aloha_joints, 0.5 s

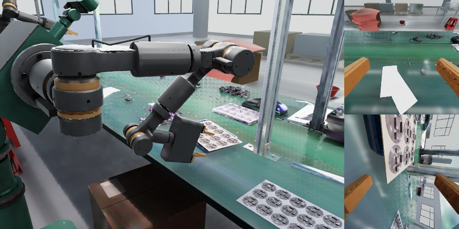R joints 42 76 94 133 -2 -113 -95, 412 -370 56, 91 -18 -38, 38 -7 92, 72. L joints -128 -5 13 -143 90 -91 132, 321 495 366, 93 -1 -36, 0 -100 1, 72. Camera -172 -891 479, 59 71 -38, 77 -64 0
[-2.238, -0.090, 0.235, -2.488, 1.575, -1.583, 2.302, 1.00, 0.738, 1.319, 1.633, 2.314, -0.038, -1.979, -1.654, 0.99]

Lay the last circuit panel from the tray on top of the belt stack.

[-2.238, -0.090, 0.235, -2.488, 1.575, -1.583, 2.302, 1.00, 0.792, 1.291, 1.643, 2.251, -0.052, -1.867, -1.687, 0.91]
